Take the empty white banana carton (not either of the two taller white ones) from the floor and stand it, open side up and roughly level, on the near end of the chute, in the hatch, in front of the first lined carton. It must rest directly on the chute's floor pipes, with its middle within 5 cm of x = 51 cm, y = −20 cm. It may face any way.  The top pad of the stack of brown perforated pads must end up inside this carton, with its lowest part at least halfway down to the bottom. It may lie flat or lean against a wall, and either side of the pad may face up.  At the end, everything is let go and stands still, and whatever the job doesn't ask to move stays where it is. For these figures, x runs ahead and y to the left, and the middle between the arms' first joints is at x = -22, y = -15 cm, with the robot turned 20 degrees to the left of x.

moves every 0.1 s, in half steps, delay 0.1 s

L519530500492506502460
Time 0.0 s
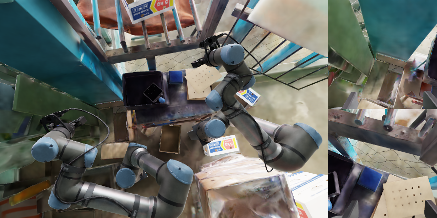C580 R555716363482589541589497545087 L392713276481589542589498545088

L539560499485514502460
L565598499475524506460
L576612496472528506471
L584626494470530507487
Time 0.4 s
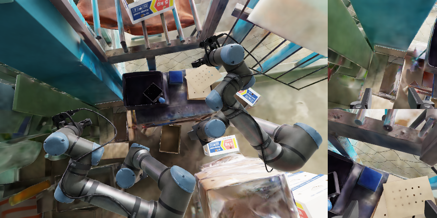C580 R555716363482589541589497545087 L402728276483593532594506534045

L583626493470530507495
L582626490470530507500
L582626490471530505500
L581626488472530506500
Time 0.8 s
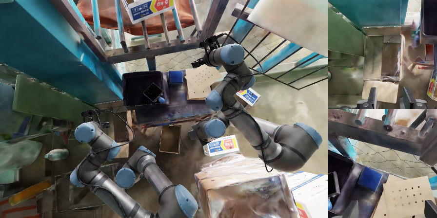C580 R555716363482589541589497545087 L417751274484597516598514513040

L582626486472532506500
L584628483472532506500
L584628483472532506500
L584626480475532506500
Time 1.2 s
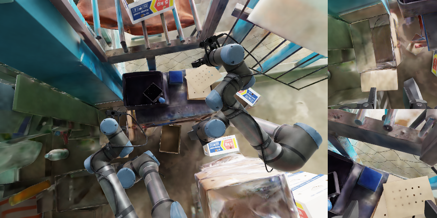C580 R555716363482589541589497545087 L430772272483598504598518494040

L583624477477534507500
L584622473477534507500
L585622471477534507500
L584620468477534507500
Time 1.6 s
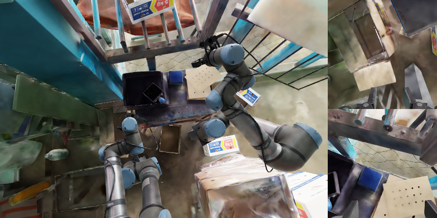C580 R555716363482589541589497545087 L447797267477597492593519467040

L586622465478534505500
L586620462478534505500
L585620459480534506500
L583618458481536507500
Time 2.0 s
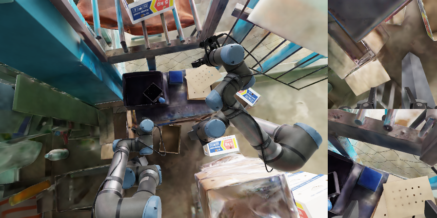C580 R555716363482589541589497545087 L463819260472595484583516446040

L583618455482536505500
L581620454483536504500
L581620454483536504500
L580622456485536505500
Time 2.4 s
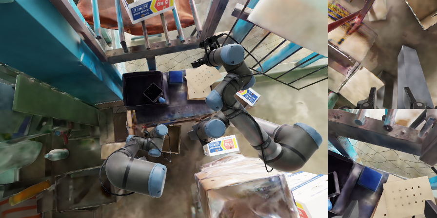C580 R555716363482589541589497545087 L476838253466592482569512429040

L579622458487536506500
L574626457488534504500
L573626459489534502500
L572628458492534502500
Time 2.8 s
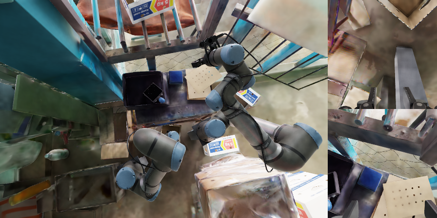C580 R555716363482589541589497545087 L490860245459589483551507414040

L572628458492536502500
L569630458493534503500
L567630457493534503500
L566630456494534501500
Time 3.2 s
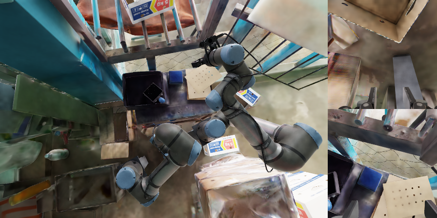C580 R555716363482589541589497545087 L504887237454588489529503404040

L567630455496536500500
L563626457496534500500
L563624457498532499500
L552608462498528499500
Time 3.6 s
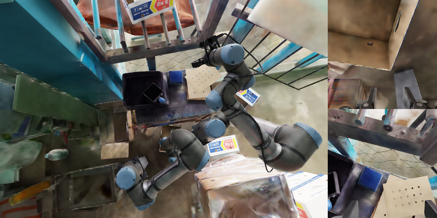C580 R555716363482589541589497545087 L516910229452588497508500400040

L546596465498526499500
L536576473498520499500
L531564477500518500500
L516534486500510500500
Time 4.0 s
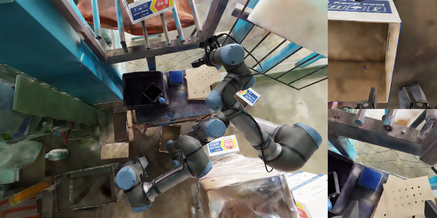C580 R555716363482589541589497545087 L523924224453588502495500400040

L506514494
hold
hold
hold
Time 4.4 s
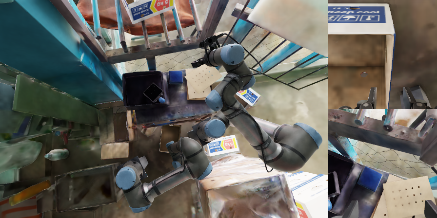C580 R555716363482589541589497545087 L524927223453588504492500400040

hold
L491528499
L482556498500502500500
L472570499
L471564501
L475550503
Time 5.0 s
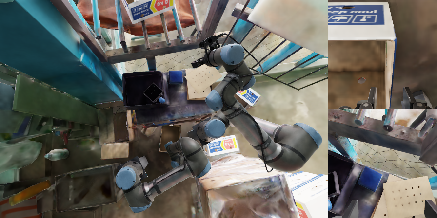C580 R555716363482589541589497545087 L520937223453588504491500400040

L480542502
L487522501
L494510501
hold
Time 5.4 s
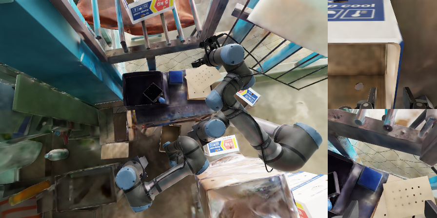C580 R555716363482589541589497545087 L518942223453588504491500400040

hold
hold
L498500499500502500460
L498500499500502500460
L500500500500502500463
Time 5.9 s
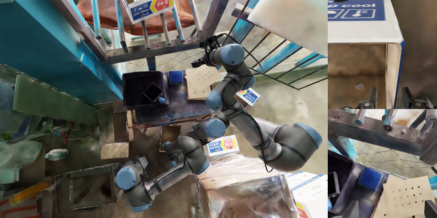C580 R555716363482589541589497545087 L518942224453588504490500400021

L498500499500500500479
L498500499500500500495
L500500500500500500495
L500500500500500500495
hold
L500482500
L500466500
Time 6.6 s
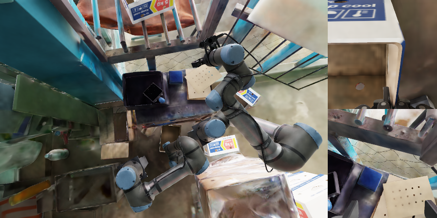C580 R555716363482589541589497545087 L517942223453588504490500400005

L502450501
L505450503
L505468503
L505486503
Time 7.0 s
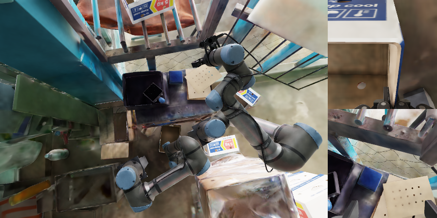C580 R555716363482589541589497545087 L517933223453588504490500400005

L503498502
L503498502
L503498502
L503498502
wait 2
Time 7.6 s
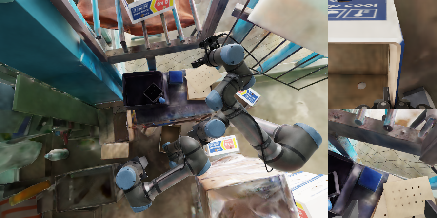C580 R555716363482589541589497545087 L517933223453588504490500400005

hold
hold
R512534496495508511460 L503480481500498500495
R526568493492516521460 L506462461497496501495
R542612489486526534460 L511426431496492500495
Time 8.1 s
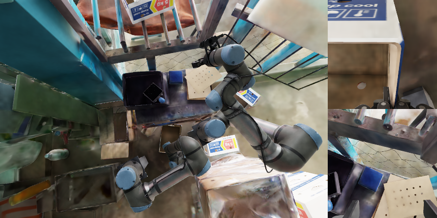C580 R556719362480589540590501543077 L518931222453588504491500400005

R549628486485530538464 L513408420496490500495
R554642482483534541480 L513376420498488499495
R554642482483536541487 L511360434503490499495
R556642483483536541500 L506340454504492500495
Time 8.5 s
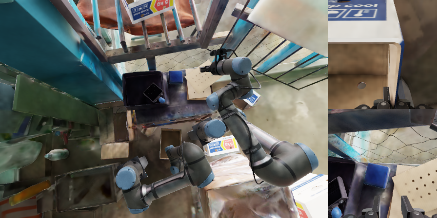C580 R565746359464586537593529521032 L520910207453588499498498400005

R557644484483536541500 L504332467506496502495
R563642490482536540500 L502328482
R569640496480538539500 L500328488504498500495
R580632513481538538500 L499328494
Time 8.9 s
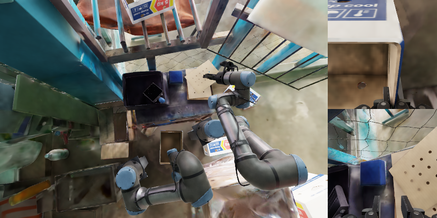C580 R575768358453580537586551499031 L521883203452588501500501400005

R585626523483538539500 L498328496
R592616535488538537500 L496328500
R595612534491540537500 L491328499
R590598526497542531500 L489328502
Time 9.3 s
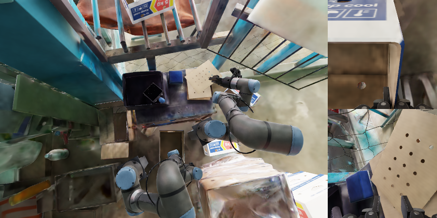C580 R591790362444571543568569475031 L520851202452588501500502400005

R583590519501542529500 L488326504
R567576510504536524500 L487328509500502500495
R559570504505532522500 L488328511498504499495
R546556503505526518500 L484330521498506499495
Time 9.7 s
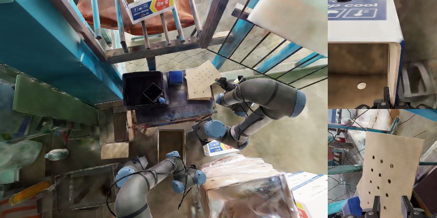C580 R606808366445560558545580460031 L517816203452588501499501400005

R537550502505524515500 L482330529498506499495
R527540503504518509500 L480344551500510500495
R522532502505516508500 L480356568503512499495
R512516503502508504500 L479370596503516499495
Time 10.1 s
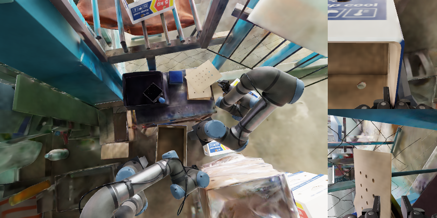C580 R611815366449554566534584458031 L514790209453588503495501400005

R504508500 L479374612503520499495
L478384628500522500495
L478388633500524500495
L477394637500524500495
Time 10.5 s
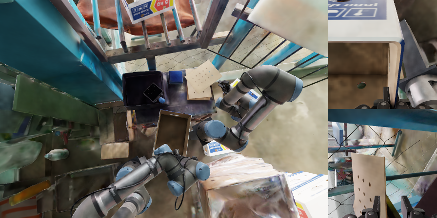C580 R612816366450553568532585457031 L510765233454588511481502402005

L476396639500524500495
L476398639500524500495
L475398640500524500495
L474400642502526501495
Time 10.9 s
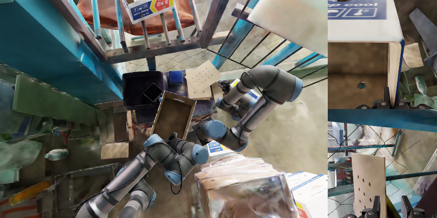C580 R612816366450553568532585457031 L506748255456588517467502405005

L471400643502526501495
L471402643500526500495
L469402642500524500495
L469404642501524498495
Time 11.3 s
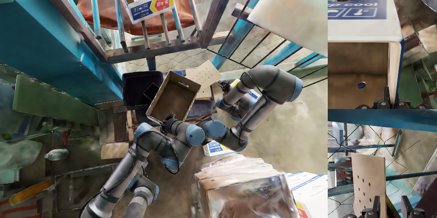C580 R612816366450553568532585457031 L500728284460588525451502413005

L467406642501526498495
L466408644501526498495
L465410646503526499495
L462416649503524499495
